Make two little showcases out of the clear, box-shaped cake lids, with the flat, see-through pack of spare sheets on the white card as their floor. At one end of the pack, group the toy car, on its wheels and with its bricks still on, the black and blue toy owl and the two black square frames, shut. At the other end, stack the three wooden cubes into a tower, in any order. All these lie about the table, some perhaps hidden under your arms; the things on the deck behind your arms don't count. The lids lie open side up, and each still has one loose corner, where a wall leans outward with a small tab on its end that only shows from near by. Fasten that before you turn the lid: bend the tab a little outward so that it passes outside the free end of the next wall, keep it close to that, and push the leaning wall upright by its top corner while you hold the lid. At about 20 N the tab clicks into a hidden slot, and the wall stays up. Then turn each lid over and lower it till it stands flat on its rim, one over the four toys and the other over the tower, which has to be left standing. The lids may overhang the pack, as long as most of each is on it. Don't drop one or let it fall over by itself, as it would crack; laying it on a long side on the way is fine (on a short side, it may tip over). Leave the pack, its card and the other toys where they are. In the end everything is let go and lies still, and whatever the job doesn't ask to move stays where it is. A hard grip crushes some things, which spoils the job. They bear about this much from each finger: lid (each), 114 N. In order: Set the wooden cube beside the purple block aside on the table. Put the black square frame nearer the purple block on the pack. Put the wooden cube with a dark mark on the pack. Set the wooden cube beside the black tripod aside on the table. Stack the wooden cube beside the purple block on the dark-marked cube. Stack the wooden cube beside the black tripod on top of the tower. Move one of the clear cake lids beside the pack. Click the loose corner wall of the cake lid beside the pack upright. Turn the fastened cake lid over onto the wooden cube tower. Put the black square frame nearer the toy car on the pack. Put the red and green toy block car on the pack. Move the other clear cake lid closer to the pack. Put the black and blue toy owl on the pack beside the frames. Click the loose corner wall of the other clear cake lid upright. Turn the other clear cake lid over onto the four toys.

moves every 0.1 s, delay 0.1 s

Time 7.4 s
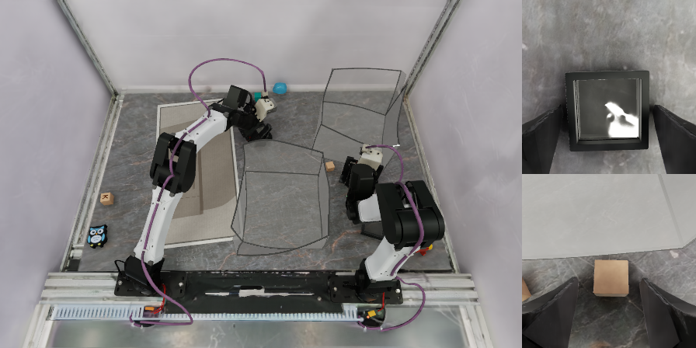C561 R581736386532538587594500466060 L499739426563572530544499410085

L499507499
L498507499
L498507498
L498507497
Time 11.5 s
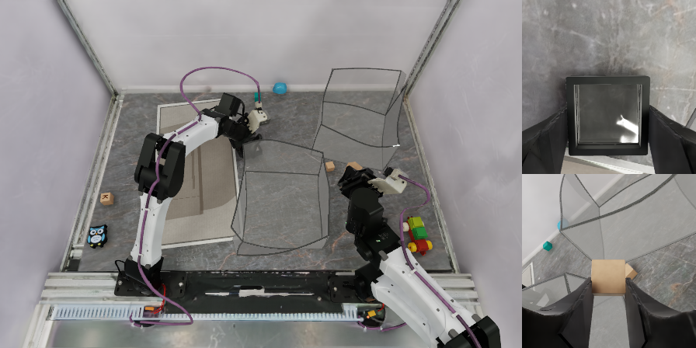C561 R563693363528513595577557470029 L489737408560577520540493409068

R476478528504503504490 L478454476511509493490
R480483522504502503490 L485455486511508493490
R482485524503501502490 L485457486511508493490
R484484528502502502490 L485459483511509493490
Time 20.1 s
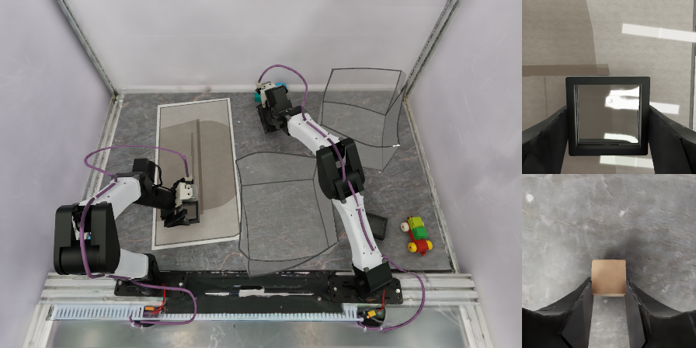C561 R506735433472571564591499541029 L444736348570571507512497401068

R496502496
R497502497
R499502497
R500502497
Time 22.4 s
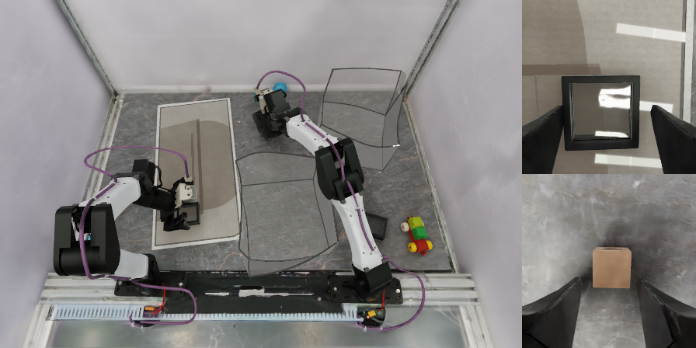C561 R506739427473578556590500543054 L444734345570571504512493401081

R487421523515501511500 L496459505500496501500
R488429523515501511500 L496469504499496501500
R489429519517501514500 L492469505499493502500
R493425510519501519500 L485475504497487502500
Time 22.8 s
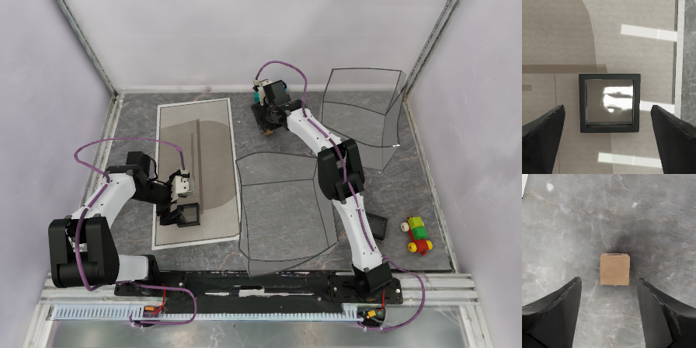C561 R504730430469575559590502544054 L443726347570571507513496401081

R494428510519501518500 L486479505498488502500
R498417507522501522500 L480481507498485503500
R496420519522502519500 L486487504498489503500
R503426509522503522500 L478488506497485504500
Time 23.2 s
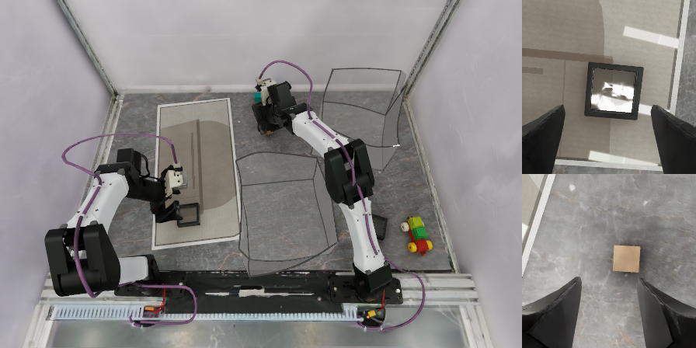C561 R503724425461569562588508546054 L440721348569571513524495403081

R507428502522503524500 L472489507497481505500
R513431490521503527500 L464489508496476506500
R515422489523503530500 L461490508496474506500
R507421504523503526500 L472491507497481506500
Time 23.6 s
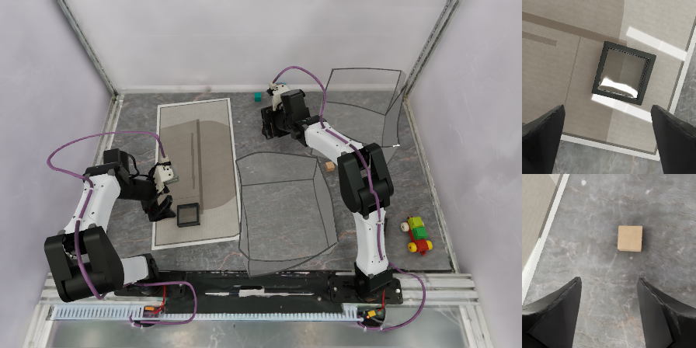C561 R508720418454560565587518545054 L432720350565572523541492409081

R500428514522502520500 L483493505498488505500
R494438521519502514500 L491493505499494504500
R504450505515502514500 L484493506499491505500
R515454490512503516500 L476492507499486505500
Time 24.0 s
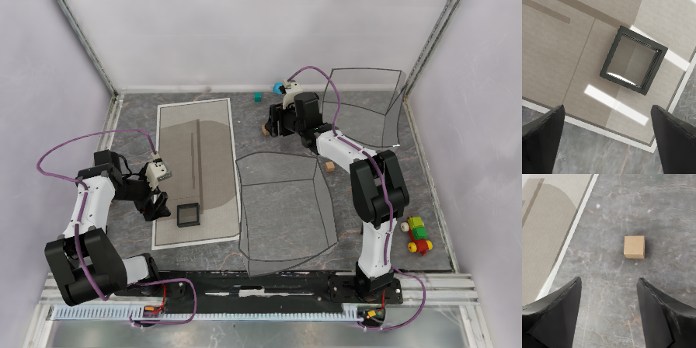C561 R509711417447546571585525547054 L428719350561574528551490415081

R521453484511504517500 L473492508499483506500
R525445486512505517500 L471491508499482506500
R524441488513505516500 L471491509499482507500
R526447483510505514500 L469491510499481507500
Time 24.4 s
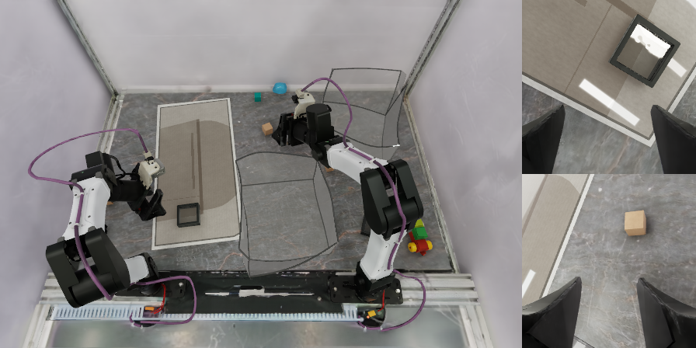C561 R516711407445543572584533543054 L423719350556576534563488423081

R530455481507506511500 L468491511499481507500
R532459481504507509500 L468490512500481507500
R533463480502507506500 L467490512500480507500
R524469488502505505500 L474491511500485506500
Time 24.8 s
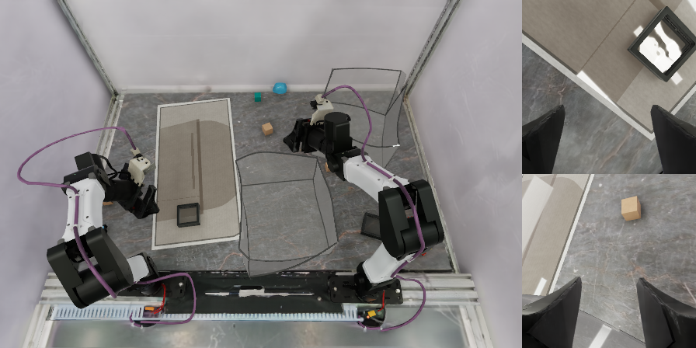C561 R525706398446540574583539539054 L416719351548578540575487435081

R526473486500505502500 L473491510500485507500
R529477484498506500500 L472490510500484507500
R536480479495507499500 L467490511499481507500
R541476478496508497500 L465490511499480507500
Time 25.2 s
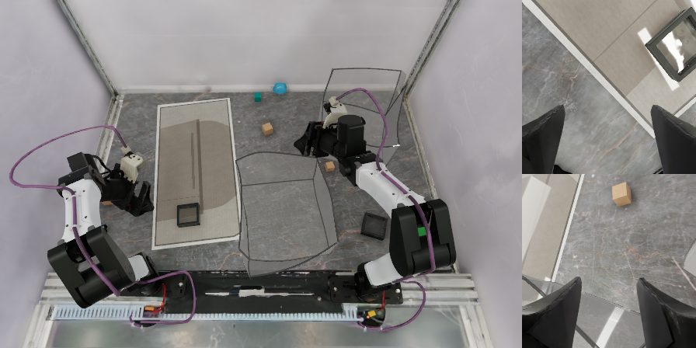C561 R534702390451546574585542531054 L410719352540580544584487447081

R542476479496507494500 L463490512499479507500
R541479481496507493500 L465492511499479507500
R543479486498507490500 L463492511498478507500
R545474492502507488500 L461492511498477507500
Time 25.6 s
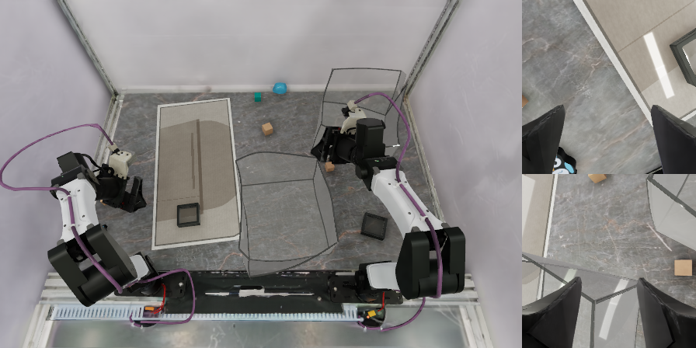C561 R545701383458554572589540522054 L404718353531582548591488460081

R539471498505506488500 L463491511499479507500
R540475505510506485500 L460491511499477507500
R541480511514506482500 L458490510498476508500
R534496515516505482500 L456490511498475508500
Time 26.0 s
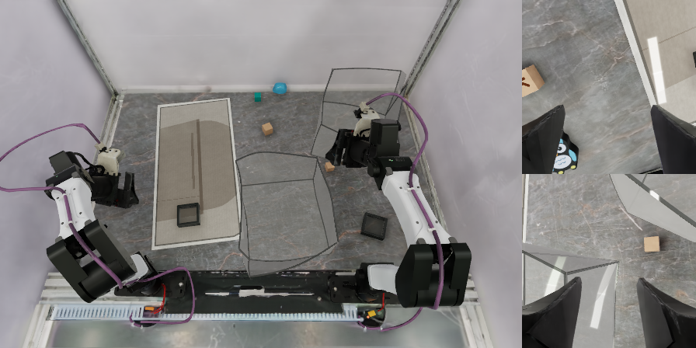C561 R555700379466561572593532517054 L397718354521584550597489478081

R525511515517503482500 L457490512498476508500
R516517515517501484500 L462490511499478508500
R508516519518500486500 L463490511500480508500
R503507525521499489500 L464490511501481508500
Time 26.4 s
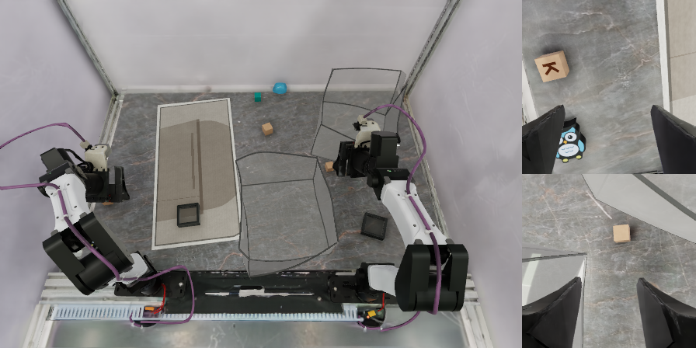C561 R561711377475564573597518517054 L389718355510587549600491496081

R499503528522498491500 L465490511501483508500
R500500528520499492500 L468490511501485508500
R501496528518500494500 L471493511501487507500
R501490528517501495500 L474495510501489507500
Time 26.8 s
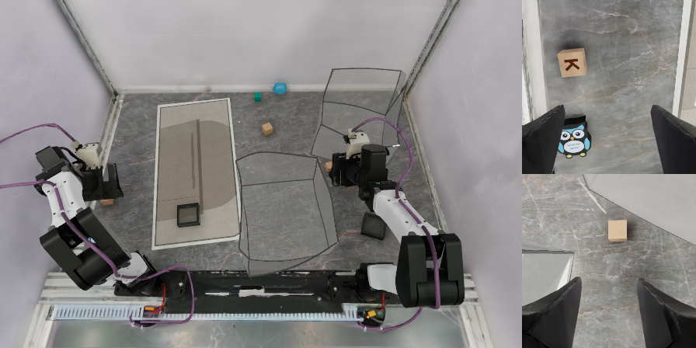C561 R560721377477561576597509523054 L384718356502588548599493508081

R502487526515501496500 L476496509501490507500
R502487524514501497500 L478495509501491507500
R502487522513502498500 L479495509501492506500
R502488520512502498500 L480496508501492506500
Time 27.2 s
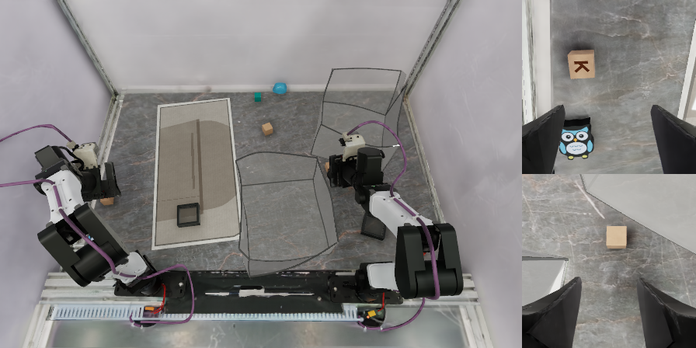C561 R559725379477559578597505525054 L381720357499588547599494514081

R501488520511502498500 L480496508501493506500
R501488520511501498500 L480495508502493507500
R502486519511502498500 L481494508502493506500
R503485518510502498500 L483494507501494506500
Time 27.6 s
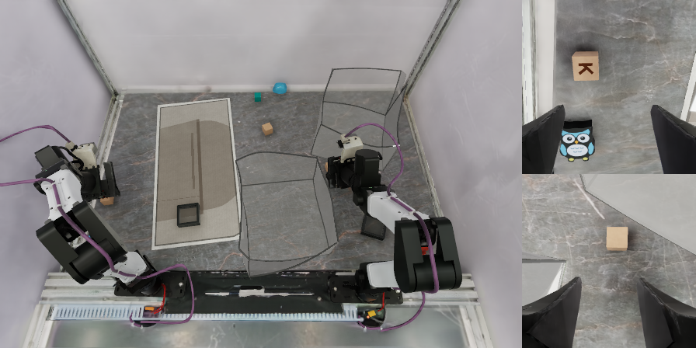C561 R559727380477558578597504525054 L380721357498588547598494516081

R503482518510502498500 L484495506501494506500
R503481518510502499500 L485494506501495506500
R503480518510502499500 L485493507501495506500
R503480518510502499500 L486493506501495506500
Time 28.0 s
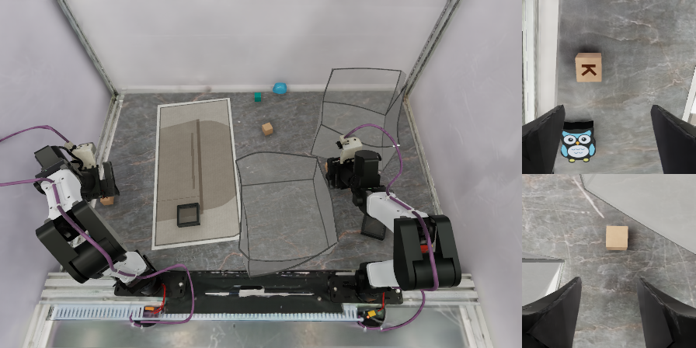C561 R559728380477558578597504526054 L379721358497589546598494518081

R502482516509502499500 L487493506501496505500
R502484514508502499500 L490493506502498504500
R501487510506501500500 L494495505502499503500
R500491507504500500500 L498498502
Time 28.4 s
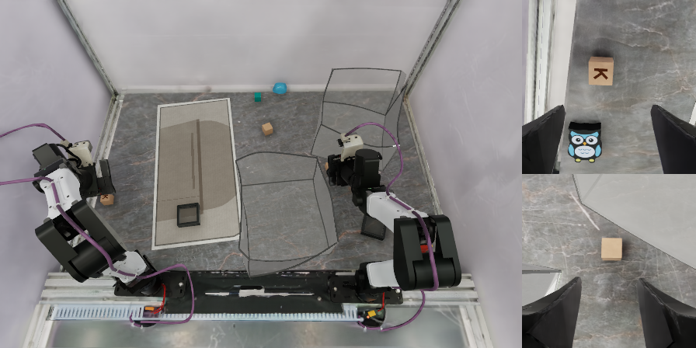C561 R560725383479553582597501524054 L376720359491588547598498521081

R499494504
R499497502
L502500499
L502500500
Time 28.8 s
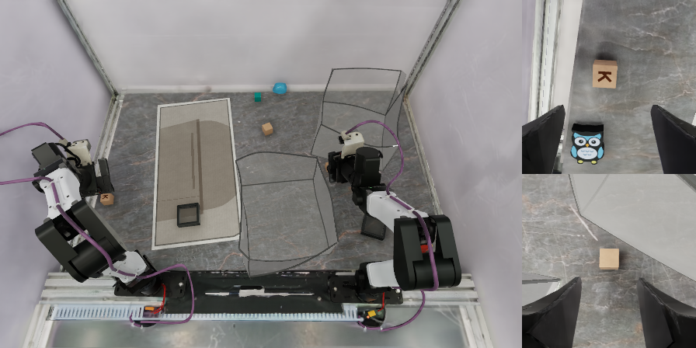C561 R560723385479550584597500524054 L375719359490587547598499522081

R500502498 L502500500
R500503498 L502500500
R500503498 L502500500
R500503498 L502500499
R500503498 L502500500
R501503498 L502500499
R501503498 L502500500
R500502498
R500503498
R500502498
R500502499
R500502499
hold
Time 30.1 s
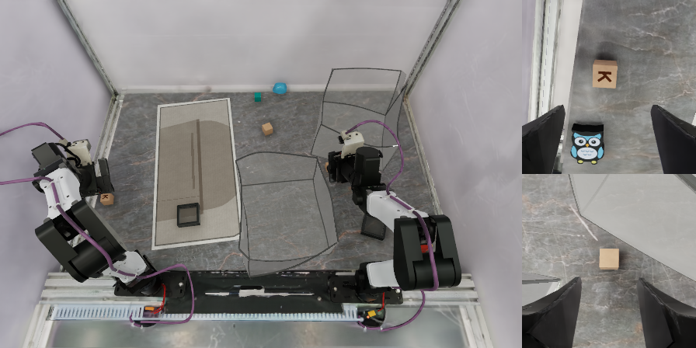C561 R560723384479551584597500524054 L375719359490587547598499522081

hold
hold
R498509509501502501500 L496513504501503500478
R496517517502503501500 L492524508502505501478
R495516518503503501500 L491526508502506502484
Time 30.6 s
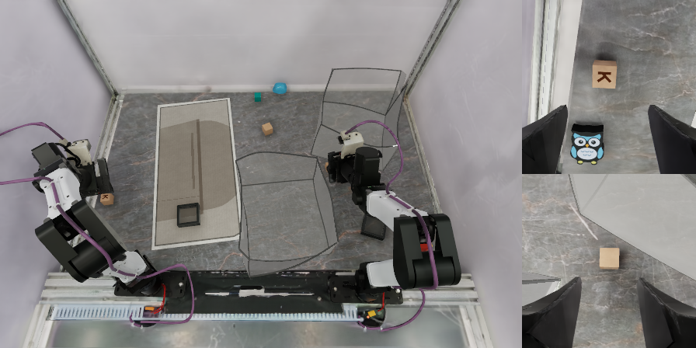C561 R559725385479552583597500524054 L375720360490587548598499521068

R496511518504503501500 L492531507500505501500
R497501517507503502500 L493529506
R498500516507502502500 L493527506
R498499512506502502500 L495521504
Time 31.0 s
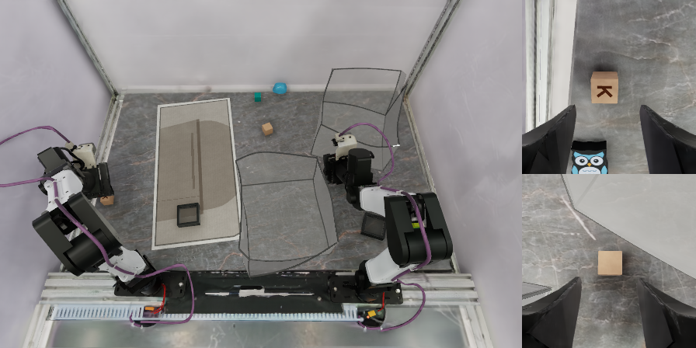C561 R558733388481554582597499523054 L375727361492587549598499517060

R498498510505501502500 L496519503500501500500
R498498509504501502500 L497516503
R498500507503501502500 L498518502
R498502506502501502500 L499520500
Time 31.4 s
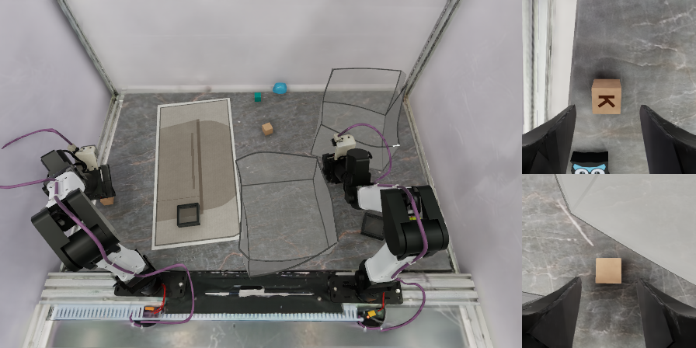C561 R558735389481553583597499523054 L374730362492587549599499517060

R498501507503501502500 L500519500498501499500
R498500508503501502500 L500519501
R498500507503501502500 L500518501
R498497507503501502500 L500516500
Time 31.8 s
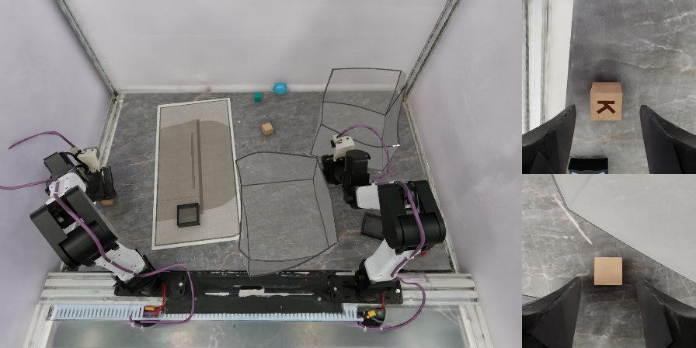C561 R558738390481554582597499523054 L374734362492587549599499517060

R498494507504501502500 L500513499
R498493506504501502500 L499510500
R498493506503501502500 L500509500
R498493505503501502500 L500510499
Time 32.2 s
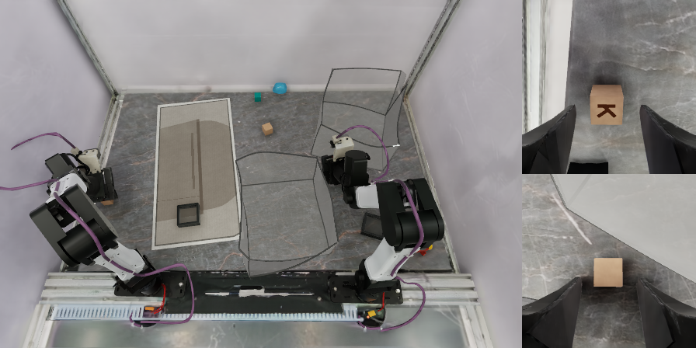C561 R558739390481554582597499523054 L374735362492587549599499517060

R498494505503501502500 L500510499
R498494505503501502500 L500509498
R499495504502501502500 L501505499
R500497503
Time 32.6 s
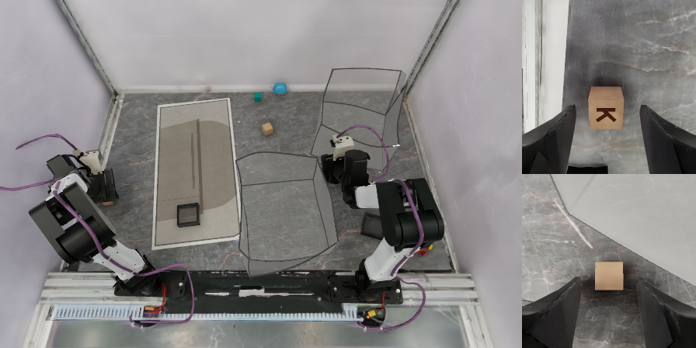C561 R558738391481552583597500523054 L374737362493588548599498517060

R500498501
hold
hold
hold
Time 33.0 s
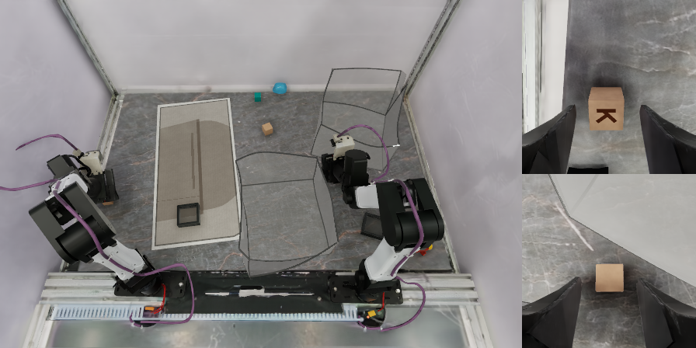C561 R558737391481552584598501522054 L374737362493587548599499517060

L500500500499500500460
L500500500499500500460
L499500499500500500460
L499500499500499500472
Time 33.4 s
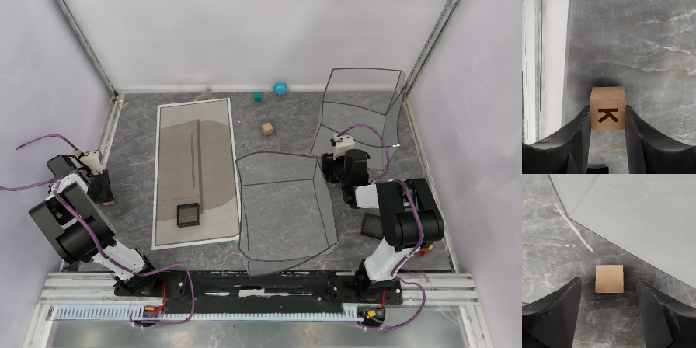C561 R558737391481551584598501522054 L374737362493587548599499517029

L500500499500500500472
L501500500500500499472
hold
L501500499
L504500496497500498490
L507500492496500496490
L507489492496499496490
L506478492496498496490
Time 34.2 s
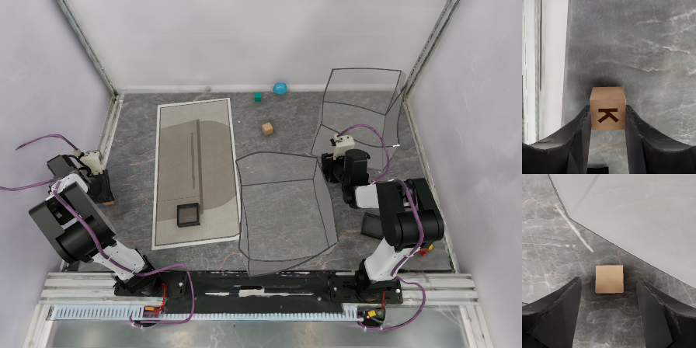C561 R558737391481551584598501522054 L374737362493588548599498516029

L506466500498497498490
L502454511502496502490
L509456523504497504490
L519465530504499503490
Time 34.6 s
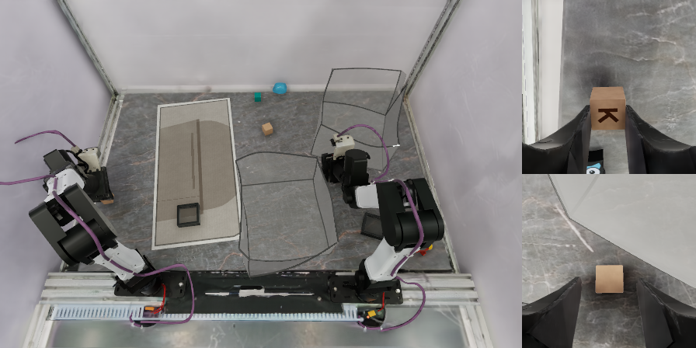C561 R558737391481551584598501522054 L376731362495589545599497517029

L525477529502500502490
L527483528501500501490
L526485530501499501490
L525486532501499501490
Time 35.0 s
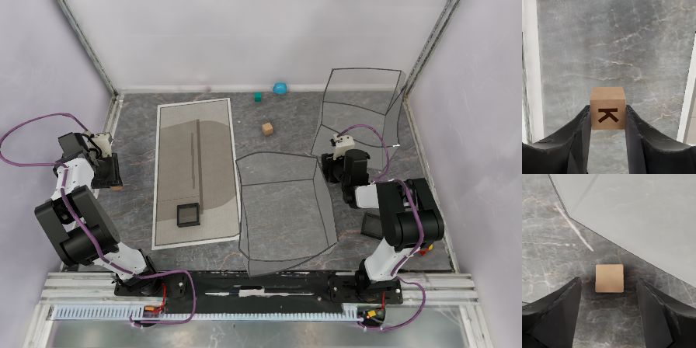C561 R558737391481552583598501522054 L385725371497588547599498511029

L526490534500499501490
L527492533500499501490
L526492532500499501490
L527491533501500501490
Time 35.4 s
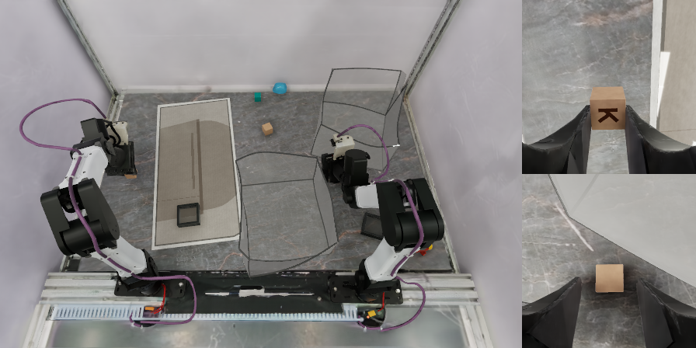C561 R558737391481552583598501522054 L397724382500589546600498504029

L527490534501500501490
L526490533501500501490
L527490533501500501490
L528490533501500501490
